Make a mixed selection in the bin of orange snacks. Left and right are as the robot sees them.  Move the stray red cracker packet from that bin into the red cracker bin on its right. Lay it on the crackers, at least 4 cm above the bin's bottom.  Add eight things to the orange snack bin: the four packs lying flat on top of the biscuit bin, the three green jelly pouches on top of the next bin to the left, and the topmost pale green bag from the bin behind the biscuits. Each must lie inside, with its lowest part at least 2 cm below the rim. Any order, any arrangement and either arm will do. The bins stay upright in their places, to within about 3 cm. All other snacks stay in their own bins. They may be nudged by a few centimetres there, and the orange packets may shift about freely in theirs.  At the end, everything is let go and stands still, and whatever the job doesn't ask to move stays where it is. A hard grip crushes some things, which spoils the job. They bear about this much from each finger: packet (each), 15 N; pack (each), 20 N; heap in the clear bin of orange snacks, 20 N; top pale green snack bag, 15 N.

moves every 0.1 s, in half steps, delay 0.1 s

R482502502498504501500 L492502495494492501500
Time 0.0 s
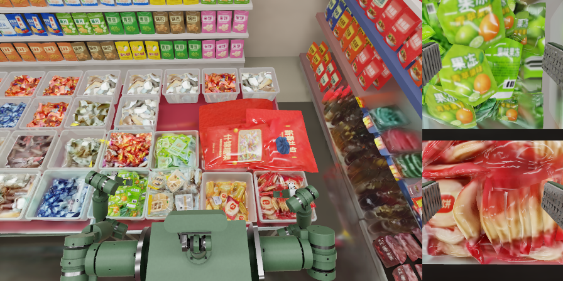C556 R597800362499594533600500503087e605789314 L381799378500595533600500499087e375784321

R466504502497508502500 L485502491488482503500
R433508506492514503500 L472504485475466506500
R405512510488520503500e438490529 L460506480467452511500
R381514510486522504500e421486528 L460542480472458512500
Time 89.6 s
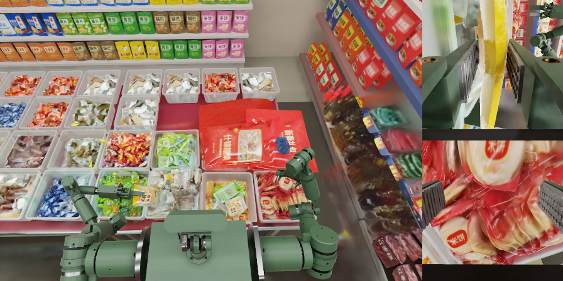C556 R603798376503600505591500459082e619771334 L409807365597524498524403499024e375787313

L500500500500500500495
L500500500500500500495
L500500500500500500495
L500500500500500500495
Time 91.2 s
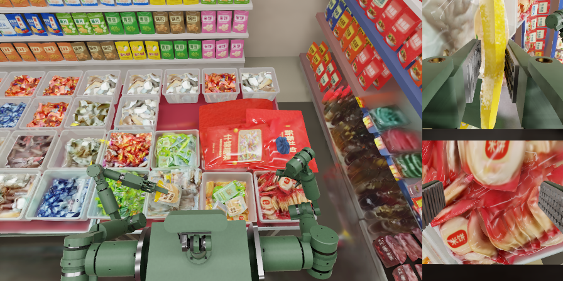C556 R603798376503600505591500459082e619771334 L447792362588543481541410489020e399785319

L640502486502518511500
L637502485501516509500
L637502485500514507500
L638504487499512506500
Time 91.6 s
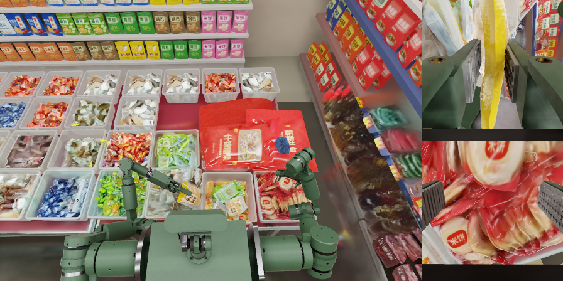C556 R603798376503600505591500459082e619771334 L477793360582550471546413482020e414782319

L640502486500508504500e534484505
L635506486500506504500e521488508
L628514486499508503500
L598548491
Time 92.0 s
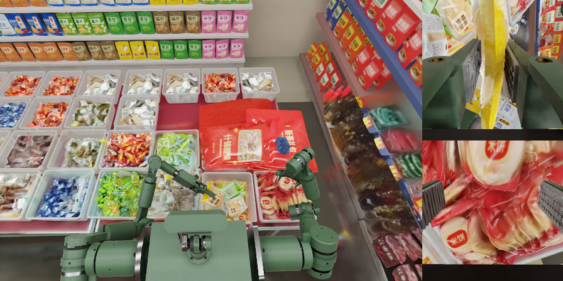C556 R603798376503600505591500459082e619771334 L506794357579552467548415480020e422779320

L570582494
L542580495e474512504
L521566496e464512511
L506554499
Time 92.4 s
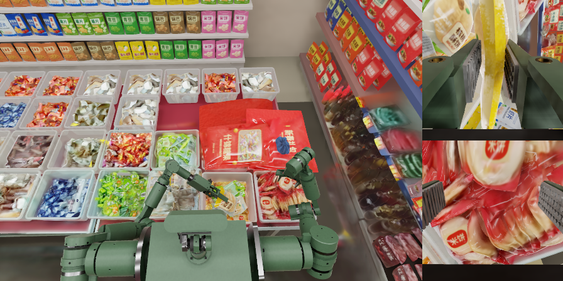C556 R603798376503600505591500459082e619771334 L520809356578552465547414479020e422778320

L506540499
L503520501501500502521
L500504500501500502521e481502512
L500500500500500500517e481502512
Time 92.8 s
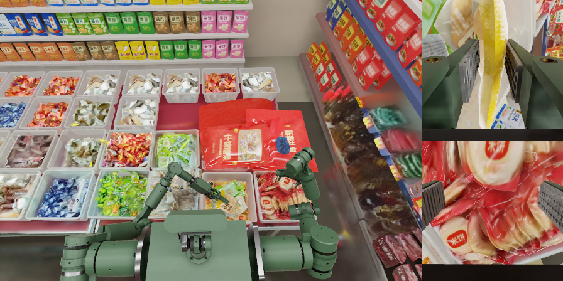C556 R603798376503600505591500459082e619771334 L521815356578553466548415479029e420779320

L497504499
hold
hold
L496504500504500510500
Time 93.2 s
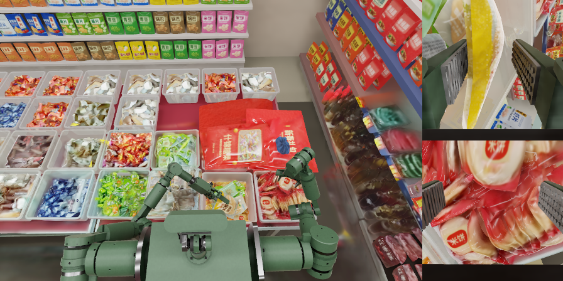C556 R603798376503600505591500459082e619771334 L521816356578553466548415479039e418779321

L493510500506500517500
L493514500509500522500
L491516501512500528500
L487516501514500529500e494486525
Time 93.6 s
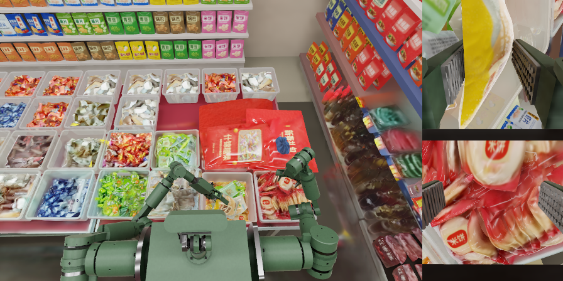C556 R603798376503600505591500459082e619771334 L519818356569565469560424474039e419778323

L486516500512502528500e492484529
L479516501512502528500
L478514502512500528500
L478498502513500525500
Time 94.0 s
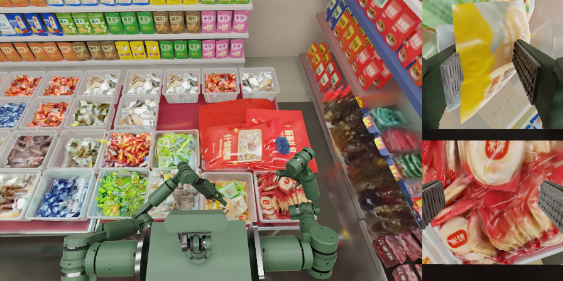C556 R603798376503600505591500459082e619771334 L515821357553581476574442468040e420774327

L477480505511500521500
L489442524515502512540e503462538
L498410539521504503540e499450548
L502404556531508504535
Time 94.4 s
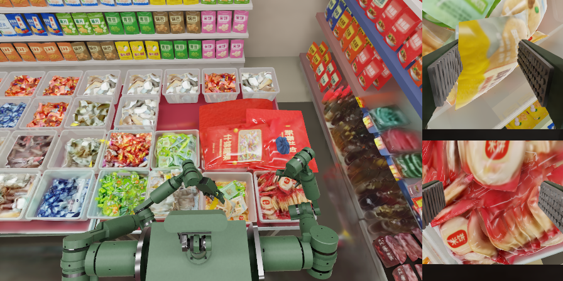C556 R603798376503600505591500459082e619771334 L512813360542589484581455461059e423768332

L508406561539510506516
L508430547529506505506
L505456530518504503500
L501480513508502502500
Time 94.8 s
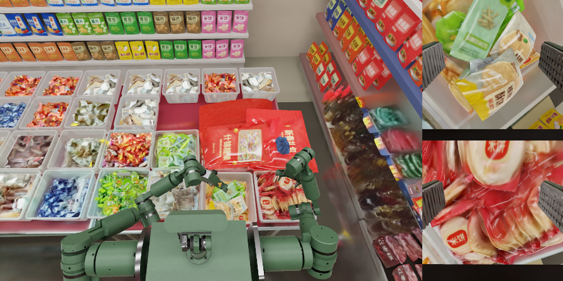C556 R603798376503600505591500459082e619771334 L513796371539592503580468449082e425758339

L501496502
hold
hold
hold
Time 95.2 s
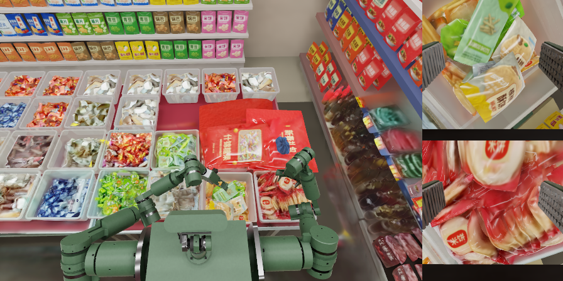C556 R603798376503600505591500459082e619771334 L513795372538592504580470447082e426756340

hold
hold
hold
hold
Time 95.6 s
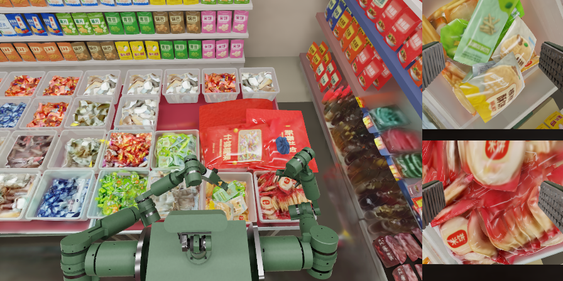C556 R603798376503600505591500459082e619771334 L513795372538592504580470448082e425756340

hold
hold
hold
hold
